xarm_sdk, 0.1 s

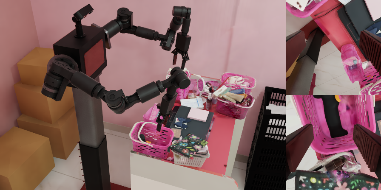R 515 -213 223, -17 1 -99, 22 98 -3, 57. L 467 292 323, -8 -12 -99, 82 -57 0, 74. Camera 869 -1471 1321, -29 77 -56, 94 35 0
right.set_servo_cartesian([515.0, -213.5, 223.2, -178.1, -9.8, 167.0])
right.set_gripper_position(563)
left.set_servo_cartesian([467.3, 291.5, 322.5, 179.7, 8.2, 54.9])
left.set_gripper_position(737)

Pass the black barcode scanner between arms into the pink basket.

right.set_servo_cartesian([514.3, -217.8, 254.4, -179.8, -5.6, 165.1])
right.set_gripper_position(575)
left.set_servo_cartesian([467.5, 291.7, 322.6, 179.7, 8.2, 54.9])
left.set_gripper_position(747)
